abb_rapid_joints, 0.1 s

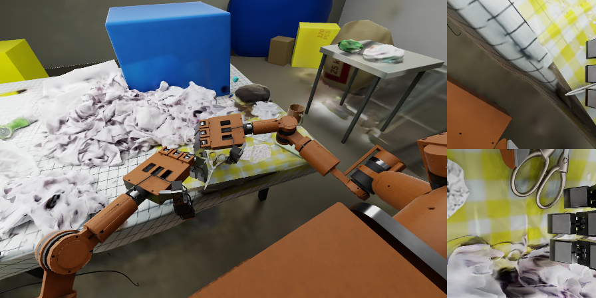R joints 137 -56 -118 -64 120 60 -105, 592 -285 36, 21 -32 -92, -96 -25 -14, 53, tips -130 -46 138, -169 -121 125, -127 -137 130, -103 -161 117. L joints -102 -100 -61 105 -34 -46 -148, 416 -78 86, -26 11 -96, 95 -13 -27, 110, tips -132 41 141, -203 167 114, -177 196 110, -148 221 102. Torso joints 444. Base. Head -29 43. Camera 74 -27 611, 64 -35 -68, -49 -87 -2
T_ROB_R: MoveAbsJ [137.1,-55.9,-118.0,-63.6,120.3,60.2,-104.7], vmax, fine, tool0;
T_ROB_R: g_MoveTo 52.5;
T_ROB_R: Set_thumb [-129.6,-45.5,138.1];
T_ROB_R: Set_index [-169.1,-121.4,124.8];
T_ROB_R: Set_middle [-127.3,-136.6,129.8];
T_ROB_R: Set_ring [-103.3,-161.2,117.0];
T_ROB_L: MoveAbsJ [-101.6,-99.8,-60.9,105.5,-34.3,-46.1,-148.1], vmax, fine, tool0;
T_ROB_L: g_MoveTo 109.5;
T_ROB_L: Set_thumb [-132.4,41.5,141.2];
T_ROB_L: Set_index [-202.7,166.8,114.1];
T_ROB_L: Set_middle [-177.1,195.8,110.2];
T_ROB_L: Set_ring [-148.3,220.9,102.4];
Set_torso [443.9];
Set_base [0.0,0.0,0.0];
Set_head [-29.0,42.9];

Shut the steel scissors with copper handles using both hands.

T_ROB_R: MoveAbsJ [138.6,-56.6,-118.4,-64.7,119.0,59.2,-102.0], vmax, fine, tool0;
T_ROB_R: g_MoveTo 51.1;
T_ROB_R: Set_thumb [-130.1,-45.0,138.3];
T_ROB_L: MoveAbsJ [-102.8,-96.1,-65.2,110.5,-38.7,-51.8,-149.2], vmax, fine, tool0;
T_ROB_L: g_MoveTo 109.3;
T_ROB_L: Set_thumb [-132.4,41.4,141.3];
T_ROB_L: Set_index [-203.2,167.4,114.6];
T_ROB_L: Set_middle [-177.2,195.9,110.1];
T_ROB_L: Set_ring [-148.0,220.6,102.7];
Set_head [-28.9,42.9];
